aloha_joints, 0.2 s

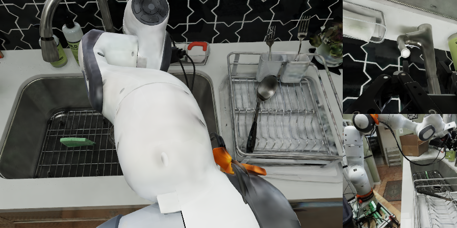R joints -13 14 -21 -105 21 156 -20, 648 -408 208, 57 -27 -78, 47 88 3, 46. Camera 138 -32 778, 37 -38 -85, -74 -67 -2
[-0.222, 0.237, -0.369, -1.825, 0.371, 2.723, -0.351, 0.52]

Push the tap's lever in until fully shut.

[-0.273, 0.273, -0.337, -1.794, 0.445, 2.725, -0.448, 0.52]
